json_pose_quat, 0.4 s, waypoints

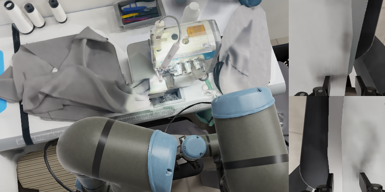R 142 -111 52, -2 -6 -100, 98 21 -3, 42. L 114 215 53, -10 45 -89, -99 2 12, 42. Camera 103 86 1231, 27 -6 -96, -20 -98 0
{"right": {"position": [0.142, -0.111, 0.052], "rotation": [0.013, 0.627, 0.778, -0.032], "gripper": 0.042}, "left": {"position": [0.114, 0.215, 0.053], "rotation": [0.125, -0.669, 0.703, 0.204], "gripper": 0.042}}

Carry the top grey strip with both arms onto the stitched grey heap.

{"right": {"position": [0.142, -0.110, 0.045], "rotation": [0.012, 0.628, 0.778, -0.031]}, "left": {"position": [0.113, 0.216, 0.047], "rotation": [0.125, -0.669, 0.704, 0.205]}}
